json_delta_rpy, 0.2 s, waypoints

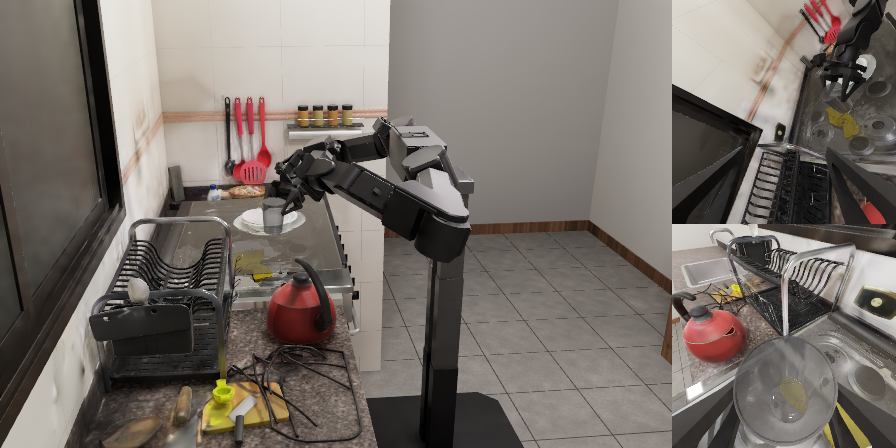R 523 -48 211, 54 71 -45, 80 -61 0, 69. L 470 194 385, 56 -81 -18, -61 -26 -75, 84. Base. Camera 525 1861 858, -9 -93 -34, -100 10 0

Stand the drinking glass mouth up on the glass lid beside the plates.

{"right": {"position": {"x": -1.6, "y": -1.6, "z": -27.0}, "rotation": {"roll": -0.7, "pitch": 1.1, "yaw": -0.2}, "grip": 0.62}, "left": {"position": {"x": -0.9, "y": -0.8, "z": -0.1}, "grip": 0.85}}
